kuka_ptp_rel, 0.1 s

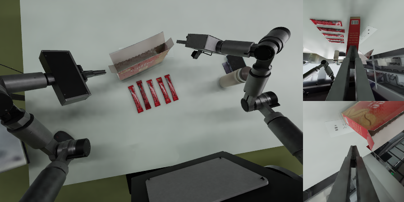R joints 138 -81 -103 -94 35 96 -142, 598 -155 172, 54 42 -72, 4 85 53, 0. L joints -115 -96 93 -116 -46 114 -138, 524 182 175, 18 -72 -67, 97 24 0, 0. Torso joints 577. Base. Camera 342 104 723, 6 -15 -99, -22 -97 13

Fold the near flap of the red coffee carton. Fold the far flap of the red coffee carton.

R: PTP_REL {A1 0.01, A2 -0.40, A3 -0.01, A4 0.03, A5 -0.41, A6 0.05, A7 0.40}
